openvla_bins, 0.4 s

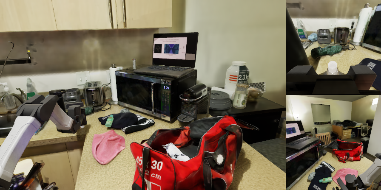R -398 167 1107, -24 -16 96, 97 -13 22, 32. Camera 561, -4 -94 -34

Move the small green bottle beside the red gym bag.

127 132 128 125 126 129 223
